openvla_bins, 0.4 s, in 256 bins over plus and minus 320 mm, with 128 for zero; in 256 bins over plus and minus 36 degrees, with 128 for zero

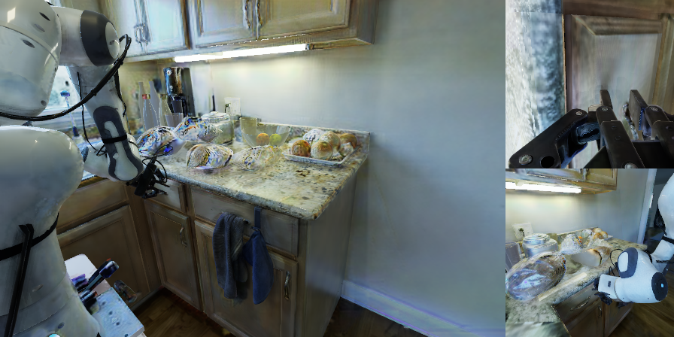R -382 88 1065, 48 37 79, -34 91 -22, 24. Camera 367, -4 -93 -35

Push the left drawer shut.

128 128 128 128 128 128 70
